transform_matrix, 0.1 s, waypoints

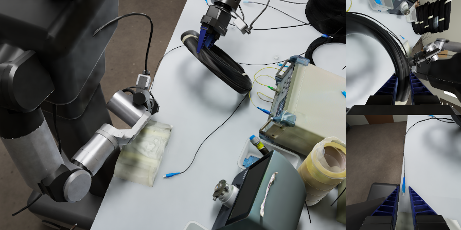R 110 145 22, -13 69 -72, 99 10 -8, 29. L 281 253 232, -16 -80 -58, -36 -50 79, 30. Camera 407 -479 1004, -16 52 -84, 96 29 0
right matrix: -0.016 0.991 -0.130 0.110 0.720 0.102 0.687 0.145 0.694 -0.083 -0.715 0.022; gripper: 0.029
left matrix: 0.918 -0.362 -0.159 0.281 -0.335 -0.497 -0.801 0.253 0.211 0.789 -0.577 0.232; gripper: 0.030

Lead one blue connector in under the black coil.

right matrix: -0.024 0.990 -0.139 0.111 0.722 0.113 0.683 0.144 0.692 -0.084 -0.717 0.017; gripper: 0.028
left matrix: 0.918 -0.363 -0.159 0.281 -0.335 -0.498 -0.800 0.252 0.211 0.788 -0.579 0.232; gripper: 0.000
